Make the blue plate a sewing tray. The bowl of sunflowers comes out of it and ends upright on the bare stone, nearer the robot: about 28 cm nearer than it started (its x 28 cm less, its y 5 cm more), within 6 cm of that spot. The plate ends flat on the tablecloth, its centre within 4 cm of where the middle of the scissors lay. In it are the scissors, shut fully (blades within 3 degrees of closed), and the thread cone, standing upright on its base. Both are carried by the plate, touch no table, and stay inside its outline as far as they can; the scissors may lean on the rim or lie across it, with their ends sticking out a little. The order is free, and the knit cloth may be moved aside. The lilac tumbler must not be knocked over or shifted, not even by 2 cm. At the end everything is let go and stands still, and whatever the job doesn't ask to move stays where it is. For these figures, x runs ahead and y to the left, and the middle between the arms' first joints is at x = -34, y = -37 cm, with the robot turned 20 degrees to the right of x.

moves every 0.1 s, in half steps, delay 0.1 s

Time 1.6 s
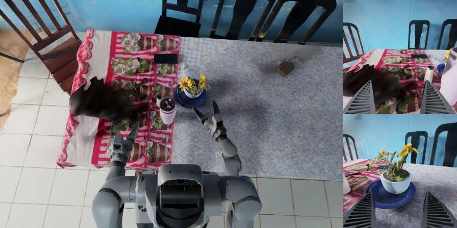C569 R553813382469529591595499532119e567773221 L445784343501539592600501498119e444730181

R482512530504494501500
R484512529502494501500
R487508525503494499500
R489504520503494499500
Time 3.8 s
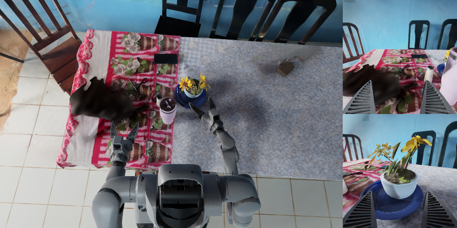C569 R547819393463526589592499539119e568778234 L445784343501539592600501498119e444730181

R485506546
R486504550
R479510556
R482504547
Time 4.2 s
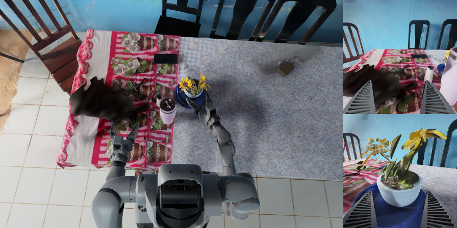C569 R543821402463526589592499539119e567780242 L445784343501539592600501498119e444730181

R492500529
R494502517
R496504513
R496504513
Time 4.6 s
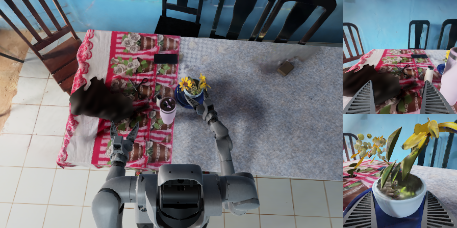C569 R541821408463526589592499539119e565780248 L445784343501539592600501498119e444730181

R497502509500498500460
R499502504500498500460
R500500500500500500460
R503500499500500500460
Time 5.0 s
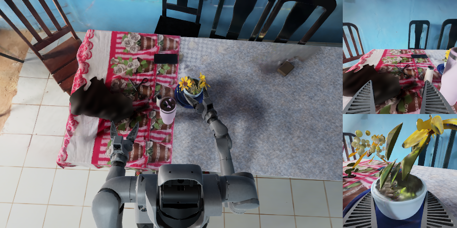C569 R540821410462526589592499539118e565781250 L445784343501539592600501498119e444730181

R501502498500500500460
R501466498
R501430498
R503444499
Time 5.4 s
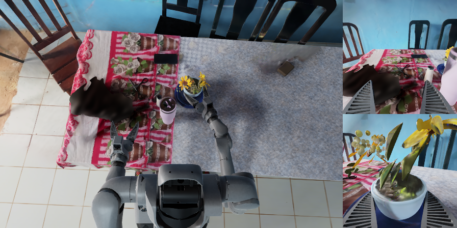C569 R540817410462526589592498539118e565781250 L445784343501539592600501498119e444730181

R505482497
R505502497
R503500497
hold
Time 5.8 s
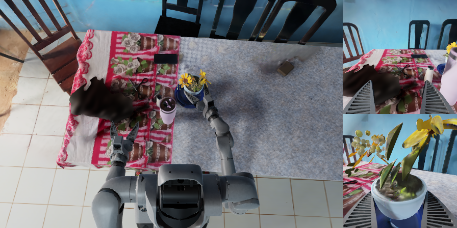C569 R540813410462526589592498539118e566781249 L445784343501539592600501498119e443730181

hold
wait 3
R506500470 L498502520496506505500
R509500442 L495504540490514511500
R508504425 L498498556489516513500
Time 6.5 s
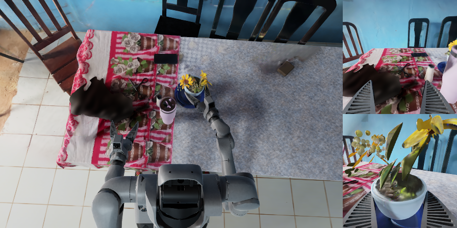C569 R541812406463526589592498539118e566780246 L445786345502541591600504496119e442733183

R502504450 L501492540496510507500
R504502449 L504492539497512508500
R506498437 L501502542492514512500
R508502425 L501500553491516514500
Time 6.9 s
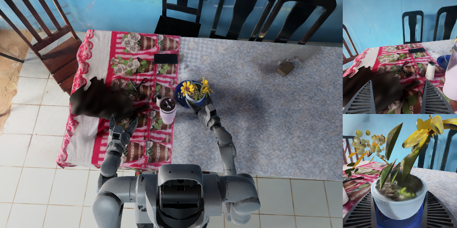C569 R543812395463526589592498539118e567778235 L444787352507547588599510487119e433747193

R504504451 L502492539495512509500
R504504451 L503494537495512509500
R506500437 L503502541492514512500
R507502422 L500500551491516514500
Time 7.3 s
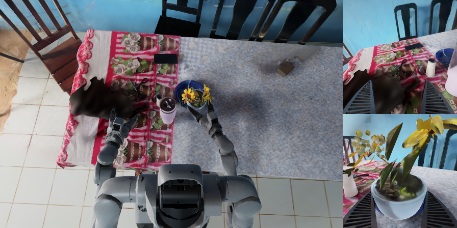C569 R544813384463526589592498539118e568774224 L444787360511553584596516477119e422757209

R504504451 L499496535495510509500
R504504451 L499496534494510511500
R507502439 L505504537490514511500e435494594
R507506422 L503502547489518513500e426484608
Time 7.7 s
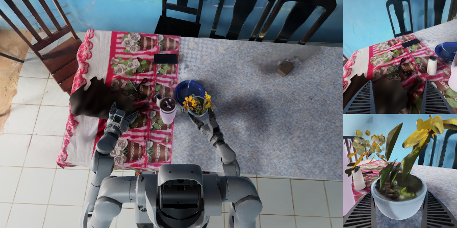C569 R545813372462526589592498539118e568769214 L445788366515559579592521468119e411761226

R504506451 L493496535496510511500
R504506451 L498498531496510511500
R507504439 L506506534490514511500
R509508423 L503506543489516515500e411404597
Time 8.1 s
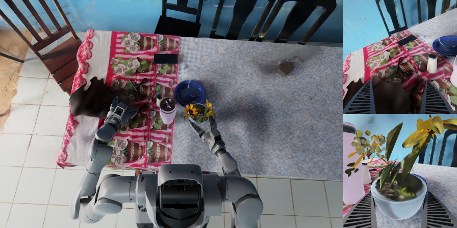C569 R546814361462526589592498539118e568763205 L446789373518564575587525458119e400757241

R506506451 L489498532494506513500e434420567
R506510451 L489496534493508515500e449424572
R507512439 L494496542492514516500
R509518423 L497496547492516516500
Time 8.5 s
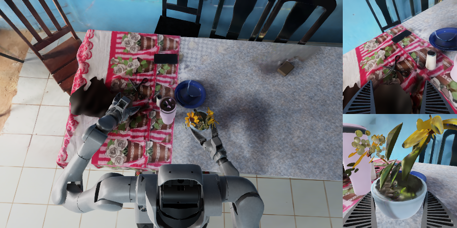C569 R548815350462526589592498540118e568756198 L447791378519571568581528449119e389743255

R506512449 L496492532496510511500
R506518451 L499492535494510513500e479426563
R509524442 L508506539489516515500e482400587
R507526446 L488484555497512516500
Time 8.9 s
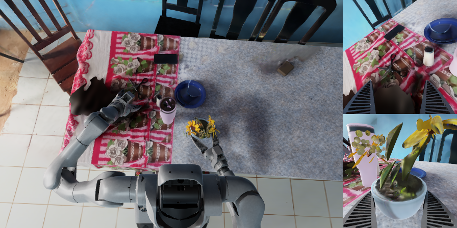C569 R549818339462526589592498540118e567751193 L450795383519578560573530438119e385731270

R505520472 L493478559495516515495
R501518490 L506490559489522520495
R501512498500500500514 L501470578492522523500
R497502501 L507460582493522521500e531430609
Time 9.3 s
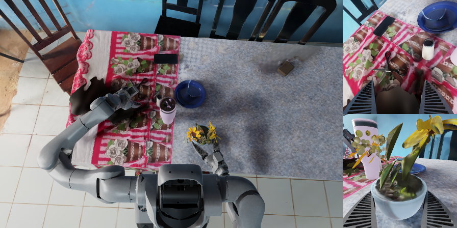C569 R550823333462527589592499539118e567749192 L451800389517586548559530425113e386717288

L512460580494524519500
L515458581494524519500
R509498473 L521466570492524518500
R521496448 L525472563492524518500
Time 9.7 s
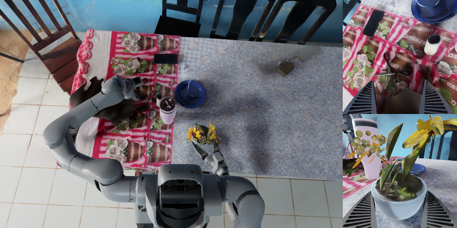C569 R550822333462526589592498539119e567748191 L452801399511593536541529413113e394706307

R519500454 L518474546496516511500
R515490454 L518480540497514509500
R518478451 L515496530491516514500
R518478453 L518496529492516512500
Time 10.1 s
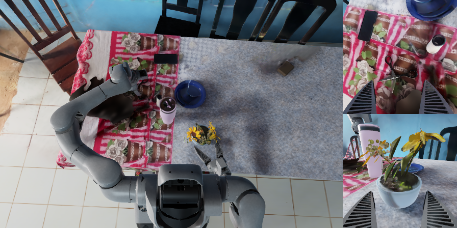C569 R554820324462526589592498539119e567743188 L455799405505596529528526408113e403699318

R512478464 L517488527495514509500
R509476473 L511494518496510507500
R507476479 L508496515496508507500
R505480485 L506498513496508505500e526472517
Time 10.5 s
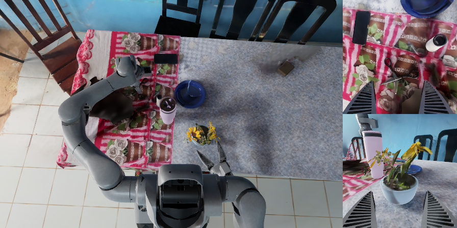C569 R556816318462526589592499539119e568737184 L457799409501597523518523404113e411695325

R504484487 L507496511499506504500e522472511
R504488489 L506488515501504503500
R503490491 L506494508499504502500
R503490492 L503500503497504503500
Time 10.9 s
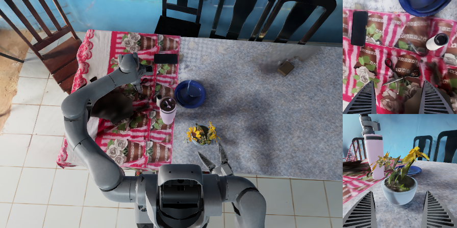C569 R557813316462526589592499539119e569734182 L457799411499598522514522403113e415691327

R503490492 L503500505
R503490492 L504498508499504502500
R503492492 L501498504e515482505
R501496496 Le511482504
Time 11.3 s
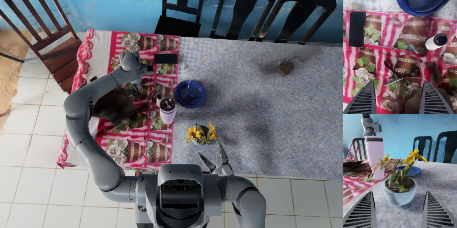C569 R558811314462526589592499539119e569732182 L458800411498598520512520403113e417691328

L501490509
L503496505
hold
hold
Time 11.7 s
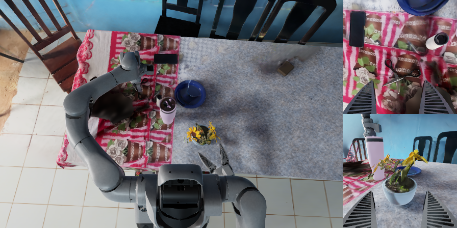C569 R558811314462526589592499539119e569731181 L458799412498598521512521403113e418689329

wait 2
R529500508493500508482 L504502506496506507500
R558500517486500516482 L507504511489514513500
R565506519483500520491 L511500518489518515500
R532506511490498511500 L510496516495510509500
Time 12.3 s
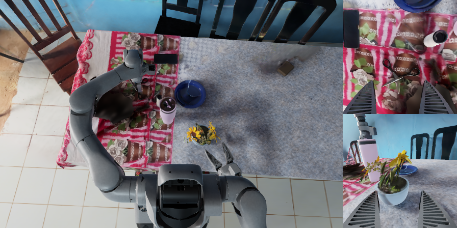C569 R566810317461528588592508538099e575731182 L458801412494599516505516401113e424688331

R534506513488498511482 L509498511495510509495e552480515
R553504524484500518482 L505502510492516512495e570480517
R556504527483498520490 L512490521492518512500
R544506538480498523486 L513492517489520515500
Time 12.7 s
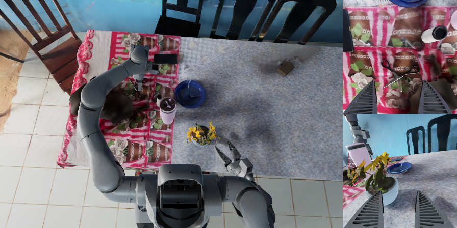C569 R576810320458532585591522536080e585732185 L459801414488599511495510401108e436686335

R545508549477500526486 L509498511485522520500
R524508535484498518493 L509502505489516513500
R513508538484498518492 L508514503496506505500
R515504549479500527491 L498526499e525500500
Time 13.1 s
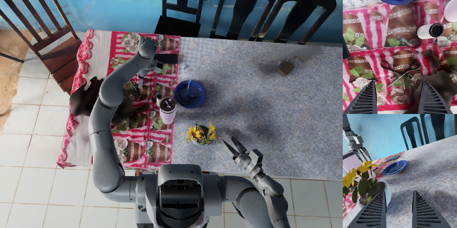C569 R584810328453535581586540532063e598735191 L461801416479598505483502401108e450687337

R512504565475500530484 L497532497e525500500
R504506571474498529491 L504518506
R501506574474498527486 L503520505
R500504576476498528491 L500528500
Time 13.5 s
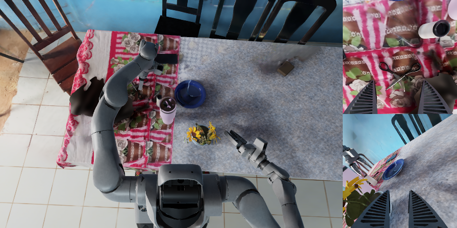C569 R586811339446538575575562523043e609741204 L460806416479598505483501401108e454689337

R496504577476500528485 L499532497
R492508575474500529491 L499532497
R486508575480498523491 L499528497e519510500
R484508579486498516500 L499526497e520506498
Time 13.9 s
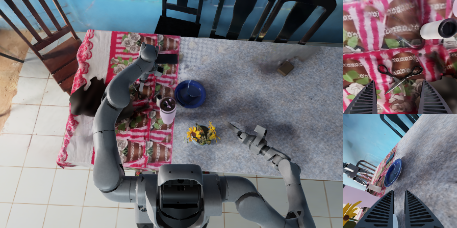C569 R584812353438538568560580510025e618747221 L460812416479598505484501401108e456692338

R485506571490500511500 L504514506
R481506570492500510500 L501512503
R473510569492500510500 L499518497
R471510575493500508500 L499520497
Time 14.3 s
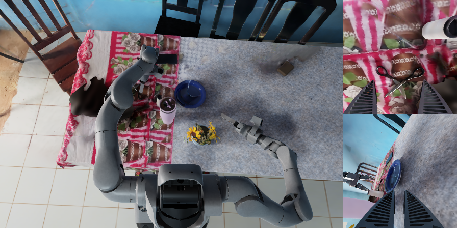C569 R579815365434538565552586503022e620753237 L461815416479598505483501401108e459694337

R482502555 L498516499
R480500554498500506500 L498516499
R469514557493502508500 L498518499
R467512567492502510500 L499520497e515508499
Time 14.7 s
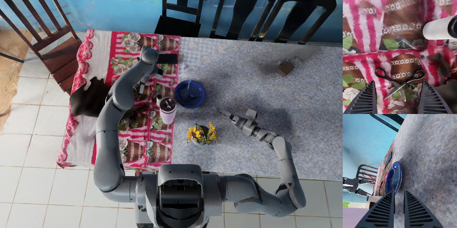C569 R574818375432537563548588499022e619758248 L461817416479598505483501401108e460696337

R476502553497500508500 L498514499e515504499
R481500546498500506500 L503506503
R479506539496500505500 L501506503
R480508535 L500510500
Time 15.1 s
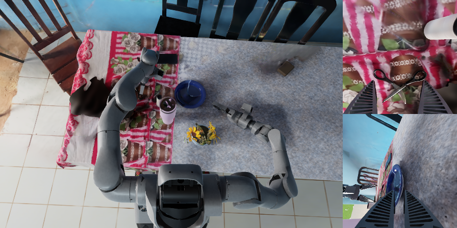C569 R569819385431536562543590496022e615762258 L461820416479598505483501401108e462698337

R484504530497500503500 L500510500
R484508522 L499508497
R488506517497500503500 L499508496
R489506513 L499506497
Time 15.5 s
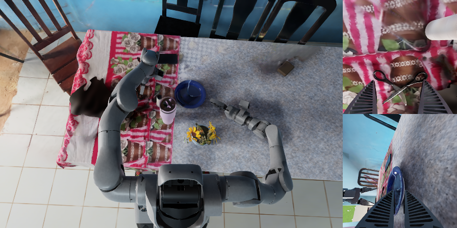C569 R566820390430535562541591494022e612764265 L461821416479598505483501401108e463700337

R491506510 L497506497
R491508510497498501500 L498506499
R491510508 L498504499e511498497
R491504510 L498504499e511496497
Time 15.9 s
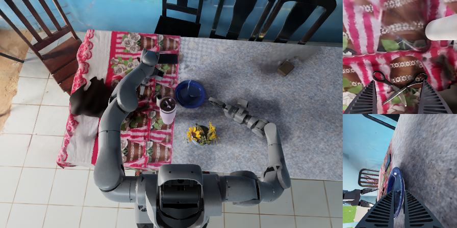C569 R565821392430535562540592493022e611765267 L460822416479598505483501401108e463700337

R491504508 L503498503
R493508502
R496508499
R497508497
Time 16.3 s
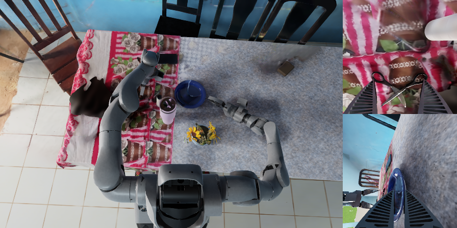C569 R564821394429535562539592493022e610765269 L461823416479598505483501401108e464700337

R497508497
R497506497
R496504499
hold
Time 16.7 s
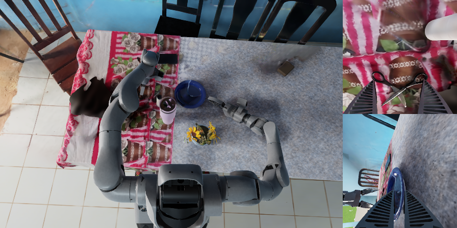C569 R564821393429535561539592493022e610765269 L461822416479598505483501401108e464700337

hold
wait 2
L497504501
L496508501
L496512499500502500500
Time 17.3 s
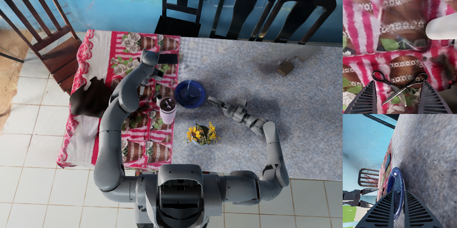C569 R564822393429535561540592493022e610765269 L460822416479598505484501401108e464700337

L499510497
L497510497
L496512499
L496514499
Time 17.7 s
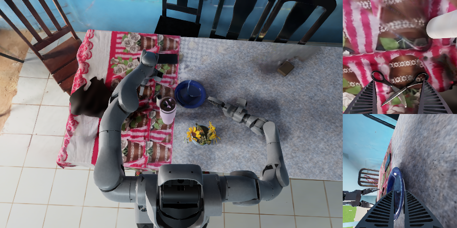C569 R564822393429535561540592493022e610765269 L460824416479598505483502401108e464701337

L498510499
L496510499500504500500
L496512499
L494512498e507508498
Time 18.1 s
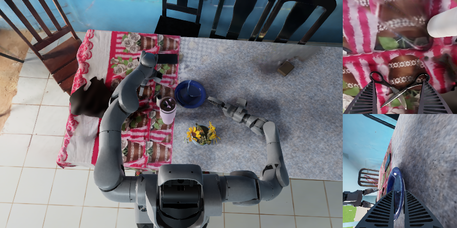C569 R564822393429535561540592493022e610765269 L459826416479598505483502402108e464702337

L496508499
L505502504
L501506503
L498512499500504500500
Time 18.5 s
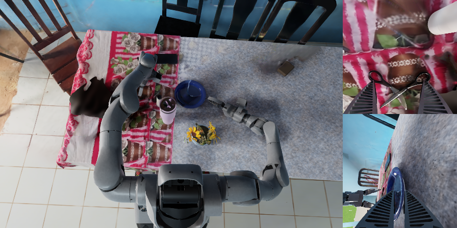C569 R564822393429535561540592493022e610765269 L458827416479598506482502402108e464703337

L499510497
L501508498
L500508500e511514497
L503510499498498499500
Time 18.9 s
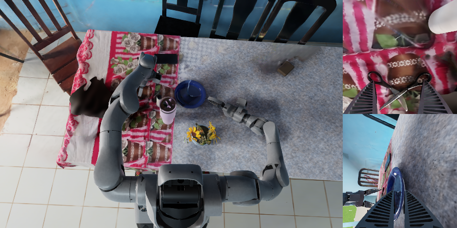C569 R564822393429535561540592493022e610765269 L457829416479598506481502402108e465704337

L511508499498496499500
L512510496
L513512492e503504499
L511508493e497498501
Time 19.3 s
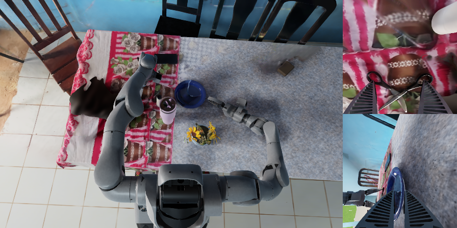C569 R564822393429535561540592493022e610765269 L458829417479598505483502401108e468709335

L503510492
L504508495
L508508496
L508506494
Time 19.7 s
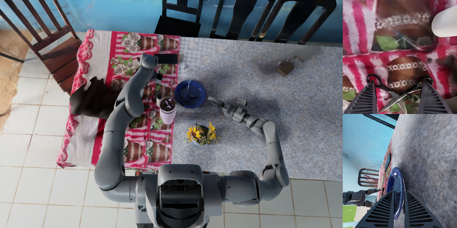C569 R564822393429535561540592493022e610765269 L459830416479598505484502401108e469709335

L508508494e502498501
L505506497500504500500
L499506496
L500500500
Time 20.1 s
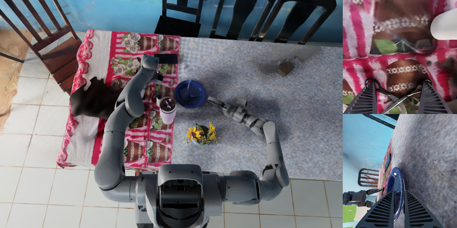C569 R564822393429535561540592493022e610765269 L460831416479598505482502402108e469710335

hold
hold
L501502496
L501502496
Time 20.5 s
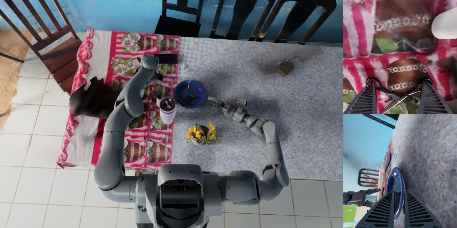C569 R564822393429535561540592493022e610765269 L460831416479598506482502402108e468709335

hold
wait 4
R493504508 L502500494499498497484
R485510514 L504498489497498497484
R481512519 L508496488497498495475
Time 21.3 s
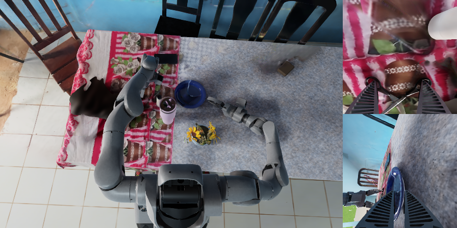C569 R563823394429536561540592493022e609765270 L460831414479598504482500402097e467708336

R482510522 L514496490500500494484
R482508523 L516496489500500494475
R500500500 L500500500500500500500
R500500500 L500500500500500500508
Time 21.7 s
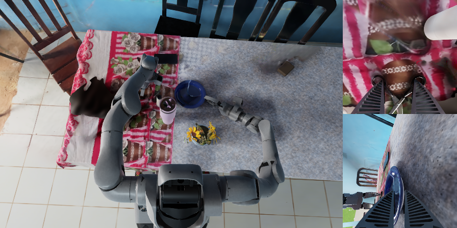C569 R559825397429536561540591493022e606767273 L460831413480598503482499402062e466707336

L495500509500500500519
L495498509500500500511
R501498503 L496502513
R501498503 L499502508
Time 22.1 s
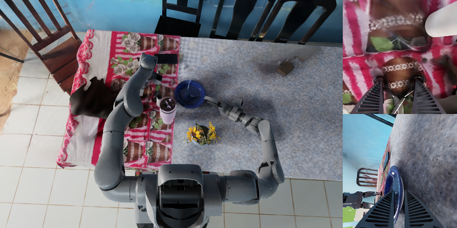C569 R559826396429536561540591493022e606767273 L458830414479598503482499402074e468709335

L501504503
L504504499e497496501
L504504499e493492502
hold
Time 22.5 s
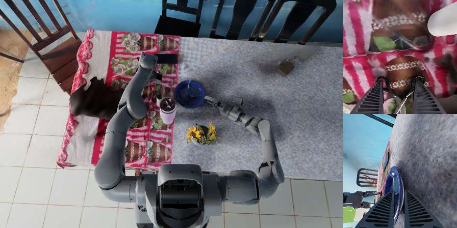C569 R559825397429536561540592493022e606767273 L459831415479598503481499402074e470713334

hold
hold
hold
R496500507 L505498497501498498488
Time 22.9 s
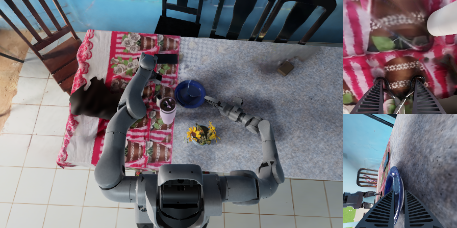C569 R559825397429536561540592493022e606767273 L458831415479598503482499402074e470713335

R492502512 L507496492502496494488
R491504516 L508496488500498494481
R500500500 L500500500500500500500
R500500500 L500500500500500500505
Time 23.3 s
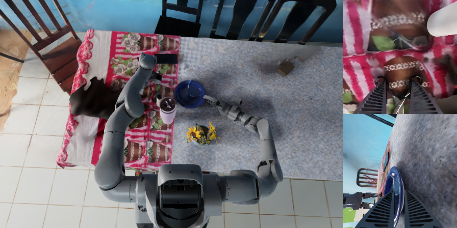C569 R558826398429535561540592493022e605767274 L458831415479598503483499401053e468711335

L504494501500500500512
L504484501500500500508
L499486510
L495488515e504504499
